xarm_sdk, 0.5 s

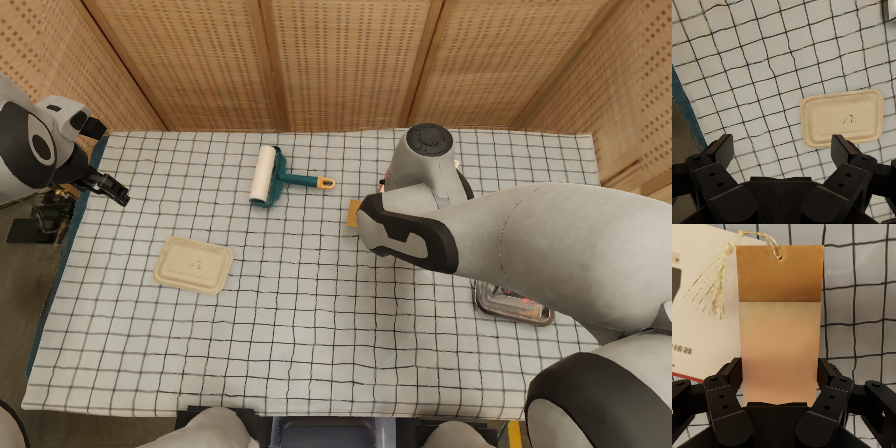R 494 -106 87, 2 1 -100, -99 11 -2, 65. L 454 480 224, 0 0 -100, -28 -96 0, 85. Camera 164 18 871, 36 1 -93, 5 -100 1
right.set_servo_cartesian([494.4, -106.3, 87.4, -178.7, 0.7, -96.1])
right.set_gripper_position(650)
left.set_servo_cartesian([454.0, 480.1, 224.0, 179.9, -0.1, -16.4])
left.set_gripper_position(850)

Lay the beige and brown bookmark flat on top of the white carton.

right.set_servo_cartesian([596.6, -169.3, 82.6, -180.1, -0.3, -110.9])
left.set_servo_cartesian([453.8, 479.9, 224.0, 179.9, -0.1, -16.4])
